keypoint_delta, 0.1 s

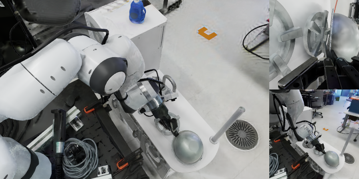R 196 1031 378, 57 52 -63, 35 -85 -39, 4. Camera 1113, 0 86 52, 100 0 0

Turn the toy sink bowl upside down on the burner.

R506521498499509508497518510
